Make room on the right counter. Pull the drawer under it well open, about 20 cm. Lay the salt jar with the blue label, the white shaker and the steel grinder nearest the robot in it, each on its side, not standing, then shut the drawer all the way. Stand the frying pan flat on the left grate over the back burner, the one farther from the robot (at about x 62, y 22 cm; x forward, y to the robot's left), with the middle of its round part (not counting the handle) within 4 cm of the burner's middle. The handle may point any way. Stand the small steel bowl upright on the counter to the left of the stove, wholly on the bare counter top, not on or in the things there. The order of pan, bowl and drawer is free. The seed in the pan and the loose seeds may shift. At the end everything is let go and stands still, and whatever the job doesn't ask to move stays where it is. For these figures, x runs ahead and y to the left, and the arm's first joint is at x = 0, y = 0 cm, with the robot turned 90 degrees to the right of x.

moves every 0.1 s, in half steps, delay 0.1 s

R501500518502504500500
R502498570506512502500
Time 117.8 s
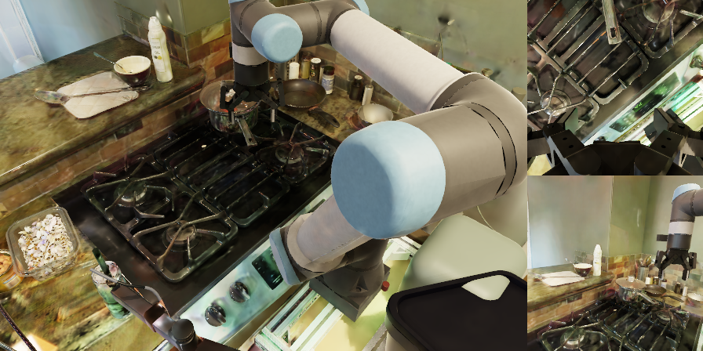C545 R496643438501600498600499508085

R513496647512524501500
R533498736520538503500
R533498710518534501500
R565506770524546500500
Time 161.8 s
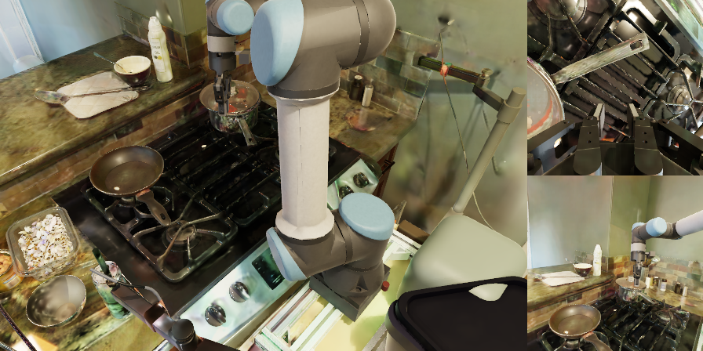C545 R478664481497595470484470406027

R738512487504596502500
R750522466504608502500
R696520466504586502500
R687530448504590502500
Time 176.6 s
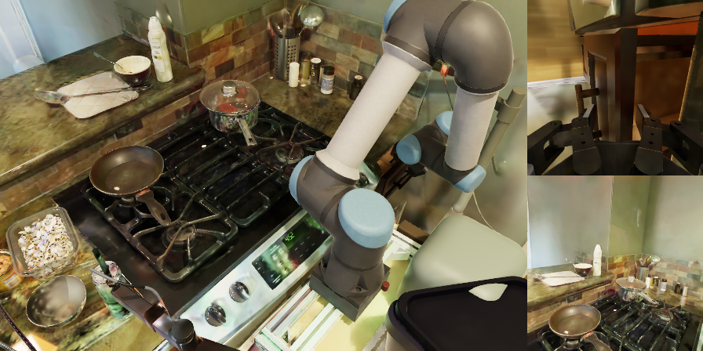C545 R618735498482591536433462563045

R518504475489500491500
R522500469487500489500
R520500473489500491500
R522498469487500491494
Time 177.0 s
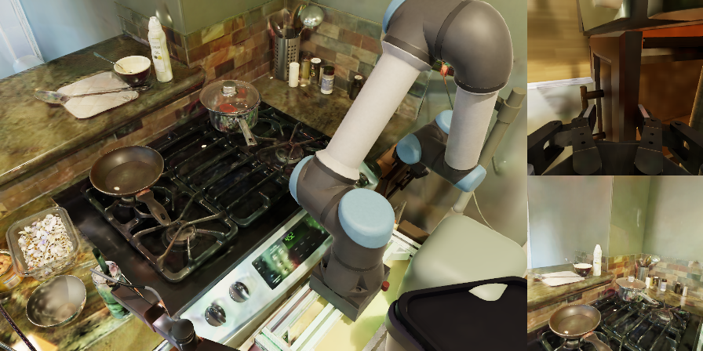C545 R619735495485593532431467564045

R524498466487500491494
R522498471490500493494
R524498466487500491490
R526496464485500489500
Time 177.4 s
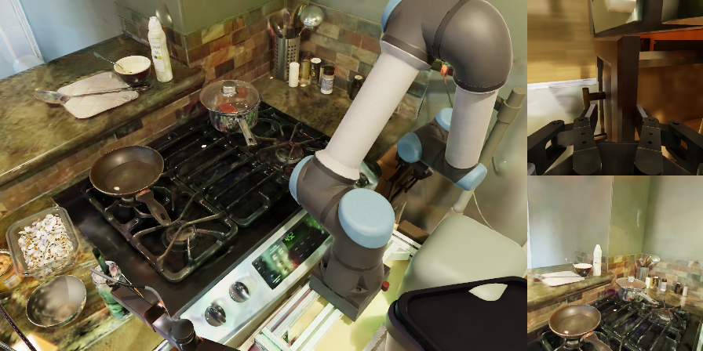C545 R622735492488595528430472566041

R522498471487500491500
R524496466487500489500
R526496464487500489500
R522498471489500491500
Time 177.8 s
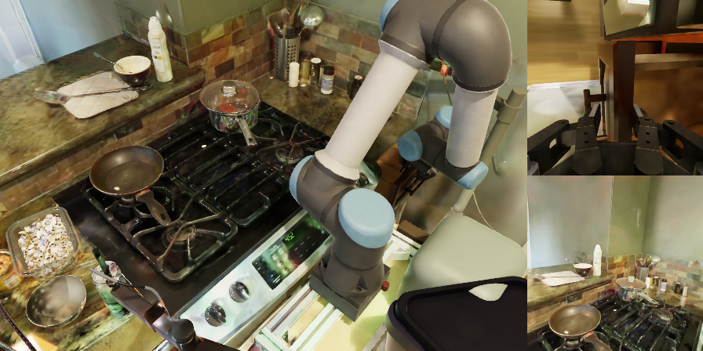C545 R624734488492597523429479567035

R526498468487500491500
R528498466485500489500
R524498470487500491500
R526498468487500491500
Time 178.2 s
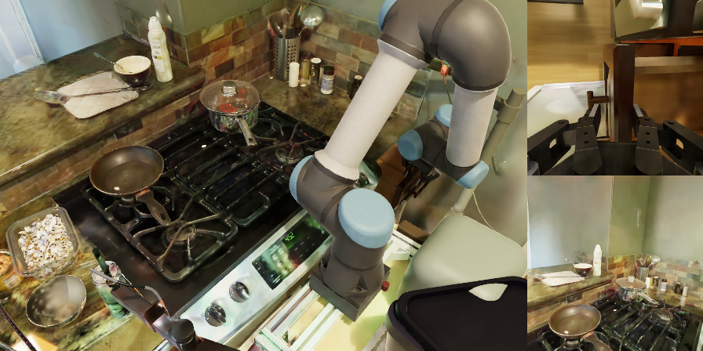C545 R627734485496598518428485567035

R528496466487500489500
R524496472489500491500
R528496468487500489500
R530496466485500489500
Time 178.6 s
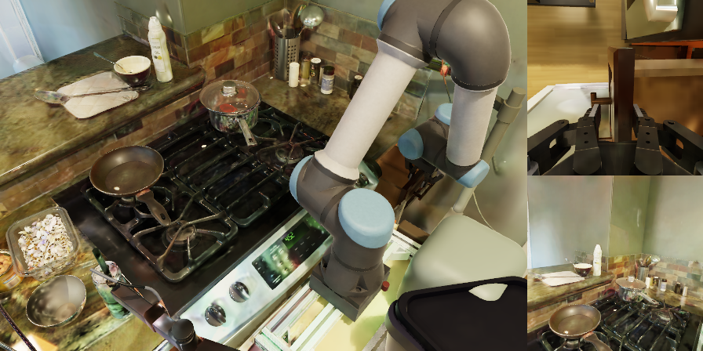C545 R629734481500599513427491568035

R526498472487500491500
R526498470487500491494
R528498470487500491494
R526496474489500491494
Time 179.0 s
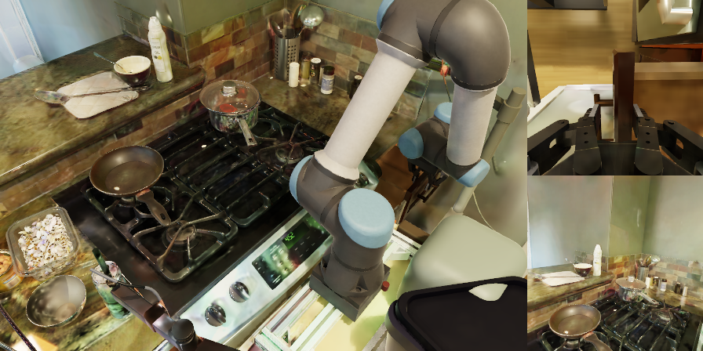C545 R632733478504600507427498568035

R528496472489500491490
R526496474489500491500
R526496474489500491500
R525496478491500491500
